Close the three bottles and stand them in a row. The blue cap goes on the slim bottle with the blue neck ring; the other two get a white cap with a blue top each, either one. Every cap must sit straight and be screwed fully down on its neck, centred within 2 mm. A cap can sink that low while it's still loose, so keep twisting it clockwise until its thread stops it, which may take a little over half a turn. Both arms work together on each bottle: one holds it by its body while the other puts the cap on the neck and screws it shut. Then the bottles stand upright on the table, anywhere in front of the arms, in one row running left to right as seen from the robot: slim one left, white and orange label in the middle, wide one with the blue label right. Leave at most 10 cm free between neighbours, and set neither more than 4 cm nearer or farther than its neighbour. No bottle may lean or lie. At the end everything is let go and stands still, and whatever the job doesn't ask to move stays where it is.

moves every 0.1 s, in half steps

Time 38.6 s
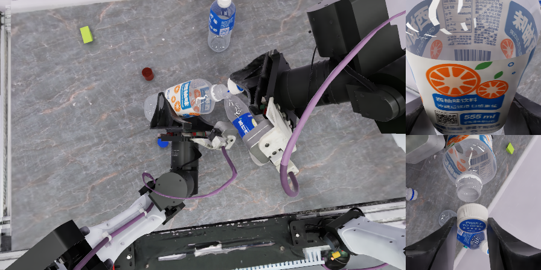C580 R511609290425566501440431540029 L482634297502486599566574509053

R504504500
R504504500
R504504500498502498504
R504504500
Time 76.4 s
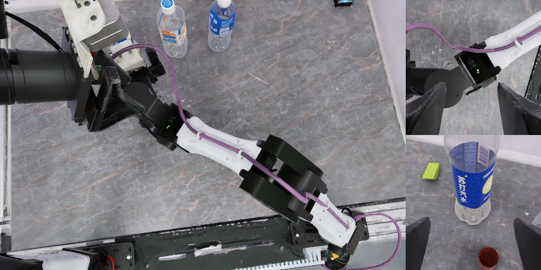C580 R450649328458509590590498543084 L474596285575561526544484412052

R499464494503500508500
R500476500
R502494502
R500508504
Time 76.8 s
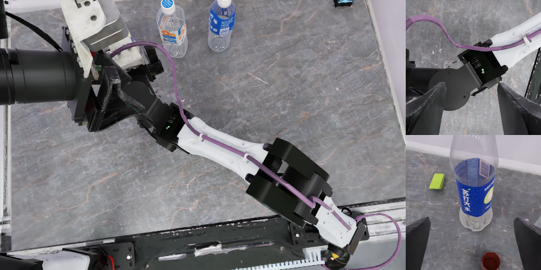C580 R449643327457506590590501543084 L473596285575561526544484412052

R500512502
R500512502
R500510504
R500510502
R500510502
R500510502
R500510502
R500510502
R500510502
R500510502
R500510502
R500510502
R500510502
R500510502
R500510502
R500510500
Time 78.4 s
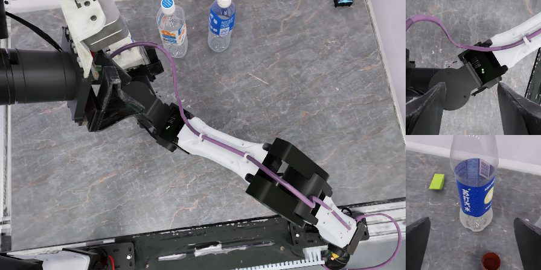C580 R449644327457506590590501543084 L473596285575561526544484412052

R500510500
R500506500
